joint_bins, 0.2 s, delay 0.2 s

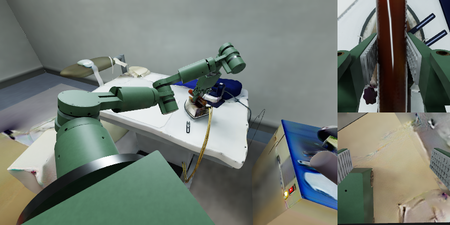R joints 122 -85 73 134 16 -145 -152, 368 -435 3, 30 1 -95, 1 -100 -1, 85. L joints -157 -77 131 -58 -20 115 -99, 645 564 106, 5 40 -91, 99 -14 0, 30. Torso joints 0. Base. Head 55 39. Camera 87 49 591, 44 64 -63, 82 -57 -1

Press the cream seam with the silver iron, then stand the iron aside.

128 128 128 128 128 128 128 255 127 125 132 131 125 126 125 0 128 128 128 128 128 128
